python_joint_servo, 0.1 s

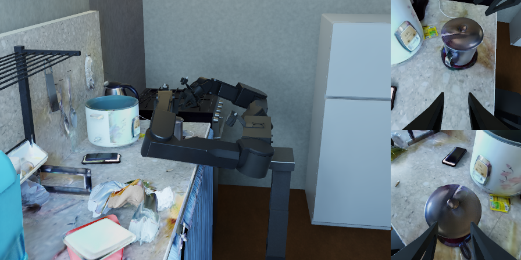R joints -60 88 35 -112 -106 14 59, 483 -327 181, 61 56 -56, 67 -74 -1, 43. L joints 104 -19 -77 100 106 6 -59, 503 -106 203, 14 -71 -70, -98 -20 1, 32. Torso joints 120. Base. Camera 99 1727 822, 14 -93 -34, -99 -15 0
right.servo_j([-1.045, 1.527, 0.604, -1.959, -1.853, 0.253, 1.022])
right.gripper.move(0.043)
left.servo_j([1.823, -0.333, -1.341, 1.738, 1.852, 0.102, -1.029])
left.gripper.move(0.032)
torso.move(0.120)
base.move(0.000, 0.000, 0.000)

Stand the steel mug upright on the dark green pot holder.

right.servo_j([-1.045, 1.544, 0.602, -1.951, -1.874, 0.270, 1.022])
right.gripper.move(0.044)
